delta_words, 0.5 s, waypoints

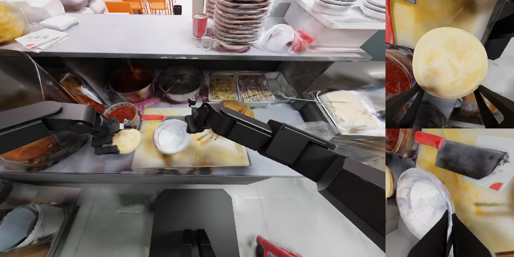R -11 472 266, -46 88 6, 83 41 39, 6. L -305 469 209, 9 100 0, 27 -2 -96, 93. Base. Camera 596, 1 86 51, 100 -1 0

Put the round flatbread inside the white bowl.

R left 71 down 47 near 10 ccw 3 tipright 1 close 6 L left 7 up 1 away 1 tipaway 0 close 23 B500500500
